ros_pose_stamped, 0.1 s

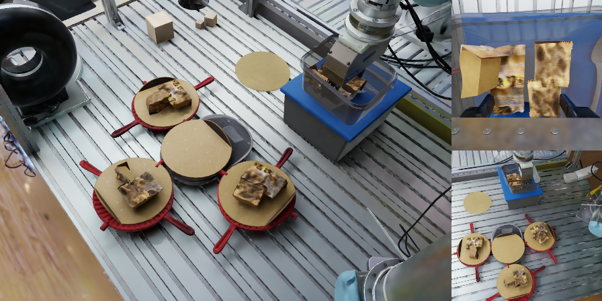R 421 -193 153, 0 0 -100, 3 -100 0, 84. Camera 141 399 729, 44 -39 -81, -65 -76 2
pose: {position: {x: 0.4213, y: -0.1925, z: 0.1533}, orientation: {x: 1.000, y: 0.016, z: 0.001, w: 0.002}}
gripper: {position: 0.0843}

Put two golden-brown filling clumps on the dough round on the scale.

pose: {position: {x: 0.4215, y: -0.1927, z: 0.1510}, orientation: {x: 1.000, y: 0.017, z: 0.000, w: 0.002}}
gripper: {position: 0.0859}
